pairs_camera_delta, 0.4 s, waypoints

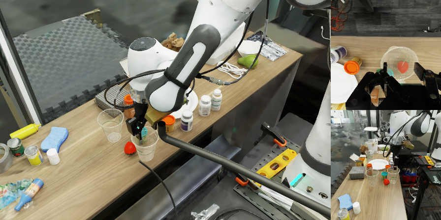R -62 73 1029, -1 72 70, -72 48 -50, 57. Camera 912, 0 -71 -70

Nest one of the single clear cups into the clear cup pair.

position x=-2 y=-2 z=+2 rotation rx=+0.2 ry=+0.4 rz=+0.2 grip=+1
